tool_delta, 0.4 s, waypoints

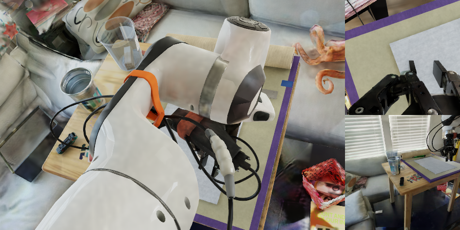R -69 664 282, -31 90 -30, -75 -4 67, 31. Camera 724, -19 82 54, 97 22 0

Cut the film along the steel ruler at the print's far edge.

R424549449468508552499
